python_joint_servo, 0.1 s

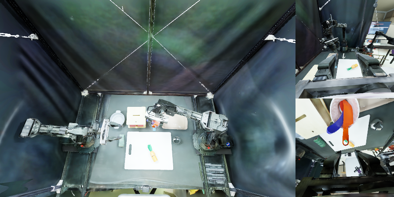R joints -22 13 -10 21 90 85, 65 -49 218, -35 8 -93, -27 -96 2, 44. L joints 1 -52 69 -2 -24 -3, 8 162 310, 2 -100 9, -99 -1 10, 62. Camera -165 9 1134, 44 -1 -90, 2 -100 2
right.servo_j([-0.380, 0.219, -0.172, 0.375, 1.563, 1.479])
right.gripper.move(0.044)
left.servo_j([0.009, -0.899, 1.202, -0.040, -0.420, -0.060])
left.gripper.move(0.062)

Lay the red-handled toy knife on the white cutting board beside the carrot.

right.servo_j([-0.436, 0.246, -0.212, 0.412, 1.613, 1.437])
right.gripper.move(0.043)
